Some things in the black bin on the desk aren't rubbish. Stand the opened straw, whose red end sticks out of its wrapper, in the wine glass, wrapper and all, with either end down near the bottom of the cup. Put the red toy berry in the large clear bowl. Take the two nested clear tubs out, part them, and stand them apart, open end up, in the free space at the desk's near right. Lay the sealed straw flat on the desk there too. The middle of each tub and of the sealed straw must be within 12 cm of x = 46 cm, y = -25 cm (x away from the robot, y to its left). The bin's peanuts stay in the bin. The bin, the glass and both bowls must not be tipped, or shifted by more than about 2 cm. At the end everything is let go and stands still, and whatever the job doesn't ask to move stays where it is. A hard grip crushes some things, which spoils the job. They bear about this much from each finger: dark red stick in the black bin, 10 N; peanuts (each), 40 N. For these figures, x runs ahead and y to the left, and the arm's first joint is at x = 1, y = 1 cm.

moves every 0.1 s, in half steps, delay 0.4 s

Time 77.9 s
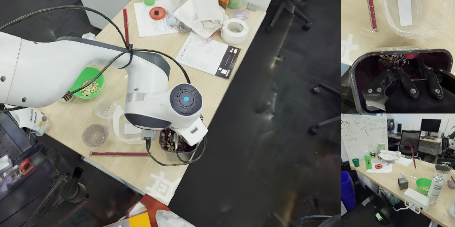C563 R505684333495596527509474596045e401568303

R514564525504500494500
R519548522504500494500
R522534519504502494500
R523522516504502494500
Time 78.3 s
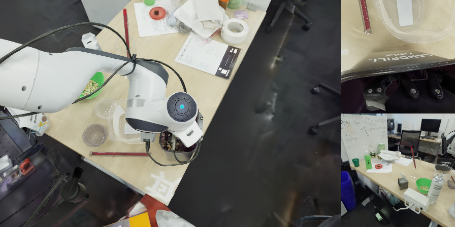C563 R503695336494596528509472596045e403573303

R524514513504502494500
R521512512
R521512512
R520512510
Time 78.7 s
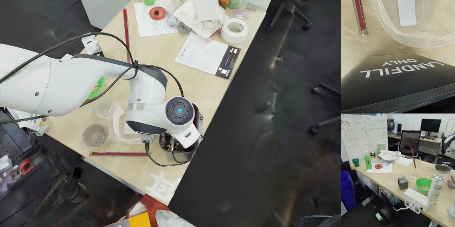C563 R503700337495596529509472595045e404576304

R520512510
R516512510
R510512507
R505510496
R500510485
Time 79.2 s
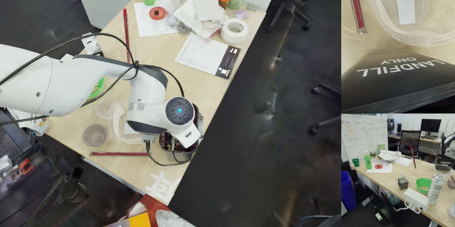C563 R504700338496596529509471595045e404577304

R497510475
R496510467
R493510461
R491510462
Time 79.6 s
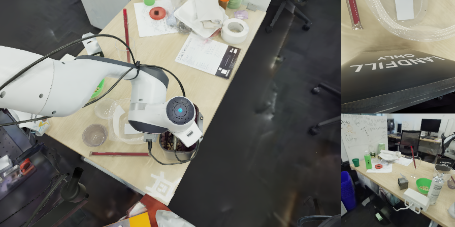C563 R506700339498595530509470595045e405578304

R489510463
R488508464
R487504466494496505500
R487500466490494507500
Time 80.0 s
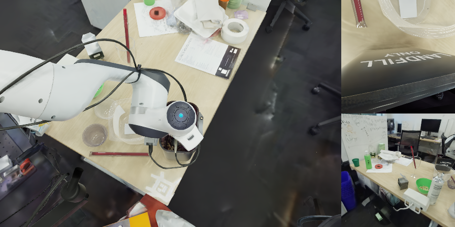C563 R507700335498595531510469595045e405578302

R488490470477486513500
R493478470464480517500
R500470471456478520500
R509462476452480520500
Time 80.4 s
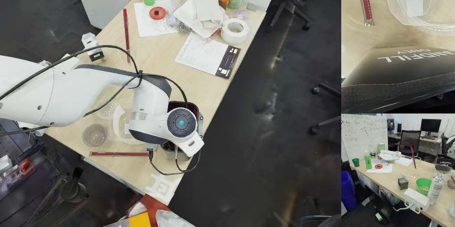C563 R507701332498595531510469595045e406579301

R510468480462488513500
R510478480473494508500
R506488475482500504500
R502490471486502504500
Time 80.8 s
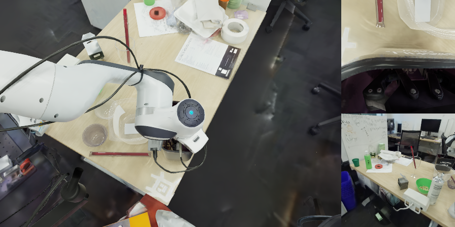C563 R506698329487598515499485599045e406583305

R500486471486504504500
R497482475488502503500
R499482483490502502500
R497488493494502501500
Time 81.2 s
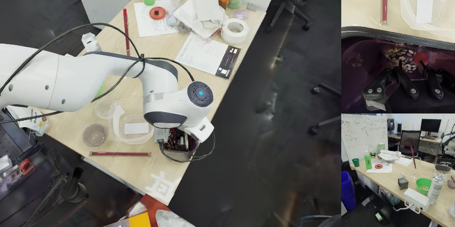C563 R508698329485598509496490599045e407586308

R495492498
R494496501
R493496499
R495496498
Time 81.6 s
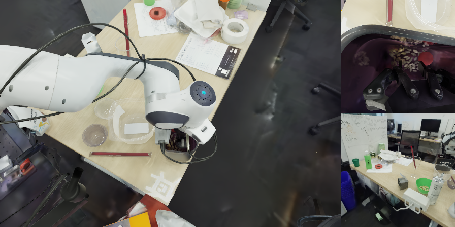C563 R508696326484599505497494600045e407587308

R495496498
R495496498
R493496499
R493498499
